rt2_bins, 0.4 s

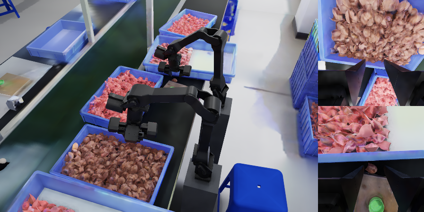R 275 -365 37, -1 -40 -92, -100 0 2, 47. L 305 243 147, 16 0 -99, 96 24 15, 43. Camera -9 869 968, 22 -70 -68, -96 -29 -1

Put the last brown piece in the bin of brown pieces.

0 132 127 122 130 128 130 113 128 128 128 128 128 128 128
